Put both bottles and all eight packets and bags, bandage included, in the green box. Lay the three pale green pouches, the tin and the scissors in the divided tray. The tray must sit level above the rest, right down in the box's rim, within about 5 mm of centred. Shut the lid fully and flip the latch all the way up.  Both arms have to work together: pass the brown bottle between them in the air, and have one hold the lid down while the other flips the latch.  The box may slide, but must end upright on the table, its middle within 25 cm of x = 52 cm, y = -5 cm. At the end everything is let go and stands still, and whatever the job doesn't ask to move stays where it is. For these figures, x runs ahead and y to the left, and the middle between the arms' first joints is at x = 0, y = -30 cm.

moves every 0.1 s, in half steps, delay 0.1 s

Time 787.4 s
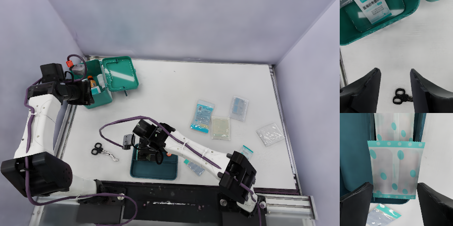C567 R485697287469595498501502600061 L410673341506585552600495496042

R444508505505500512490 L396498576508448502500
R456502505505500512490 L406502568508458504500
R468502502505500512490 L421506555506466504500
R476508497504498508490 L429506548506472504500
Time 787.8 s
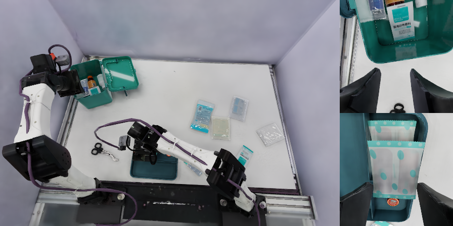C567 R479702288467594499502501600061 L396673352493584554597495522042

R484514493502498506490 L434504544506476504500
R486514493 L440502538504478504500
R486512493 L446502531504480504500
R486508493 L451504527504484504500
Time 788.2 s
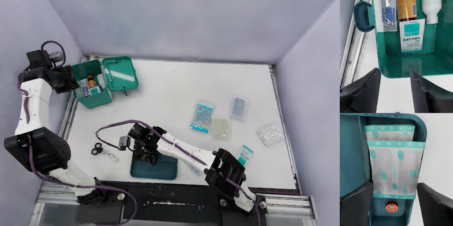C567 R479705288466594500502501600061 L390673357488583555596494529042

R486504493 L457506519502486504500
R488498493 L459508516502486504500
R486494493 L465506514502488504500
R488494493 L471506512500490502500
